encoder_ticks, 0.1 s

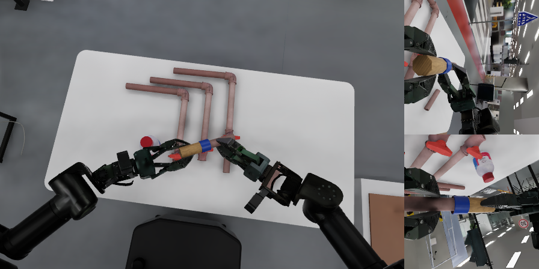R joints -54 -57 82 -85 16 -33 -14, 501 -77 195, 46 88 -13, 35 -4 94, 25. L joints -19 50 -40 -113 44 10 -20, 460 10 214, 44 -87 -20, -89 -46 4, 32. Camera 358 -42 964, 20 3 -98, 14 -99 0
1430,1403,2981,1080,2234,1669,1890,25,1834,2620,1595,759,2552,2159,1815,32

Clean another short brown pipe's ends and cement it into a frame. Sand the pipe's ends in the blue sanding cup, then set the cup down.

1429,1404,2981,1082,2234,1663,1892,0,1818,2627,1549,795,2259,1998,1814,0
